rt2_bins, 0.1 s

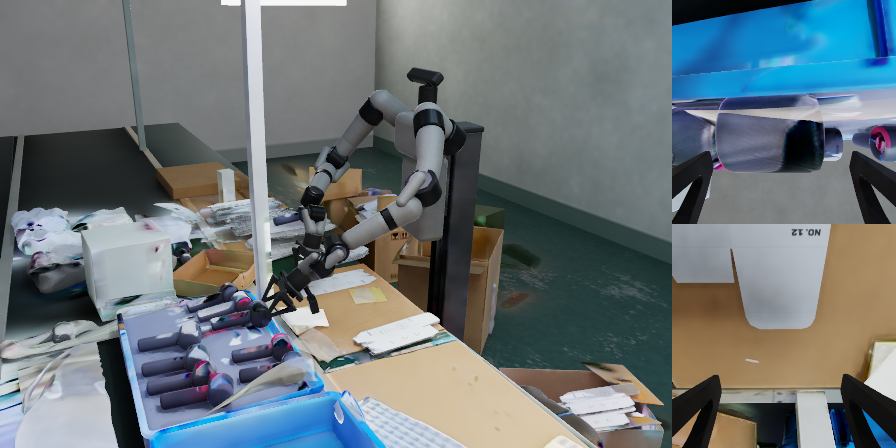R 422 42 76, 28 3 -96, -11 99 0, 77. L 599 280 107, 77 -9 -63, 11 99 0, 88. Camera 928 1691 869, -33 -88 -34, -94 35 0

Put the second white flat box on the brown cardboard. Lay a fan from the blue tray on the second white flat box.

0 128 128 128 128 128 128 35 133 128 124 128 127 128 2
